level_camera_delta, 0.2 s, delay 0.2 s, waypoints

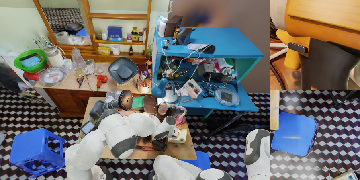R 692 803 169, 0 100 -1, 100 0 4, 23. L 244 1069 391, 0 100 1, 97 0 -24, 64. Camera 1149, 1 78 63, 100 -2 0

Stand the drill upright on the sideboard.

R499500500500498499501 L508509507499500500502
